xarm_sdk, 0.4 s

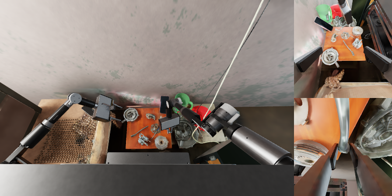R 442 -172 35, -35 -12 -93, 33 -94 -1, 20. L 496 189 265, 1 -71 -70, -100 -1 0, 82. Base. Camera 146 0 1036, 52 1 -85, 0 -100 -1
right.set_servo_cartesian([442.4, -172.2, 34.7, -179.7, 22.0, 19.7])
right.set_gripper_position(212)
left.set_servo_cartesian([496.5, 188.7, 264.6, -179.7, -45.4, -89.5])
left.set_gripper_position(848)
base.move(0.0, 0.0, 0.0)

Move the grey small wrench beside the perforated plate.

right.set_servo_cartesian([442.8, -172.2, 28.1, -179.7, 21.9, 19.7])
right.set_gripper_position(148)
left.set_servo_cartesian([496.0, 188.4, 265.7, -179.7, -45.4, -89.4])
